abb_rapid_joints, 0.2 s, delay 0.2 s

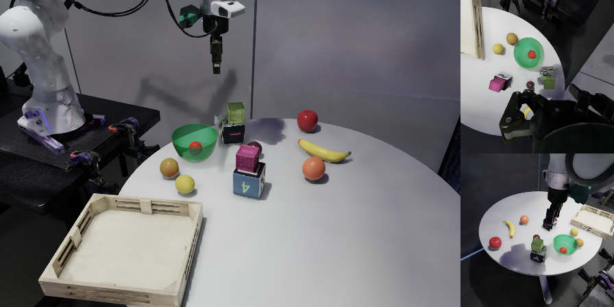R joints 15 0 8 -129 2 129 -4, 479 204 279, -2 1 -100, -44 90 2, 88. Camera 954 -795 721, -32 76 -57, 92 39 0
MoveAbsJ [14.6,0.5,7.9,-128.9,1.5,129.3,-3.6], vmax, fine, tool0;
g_MoveTo 88.2;

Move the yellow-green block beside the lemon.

MoveAbsJ [17.1,14.9,8.4,-121.8,-2.8,137.5,0.2], vmax, fine, tool0;
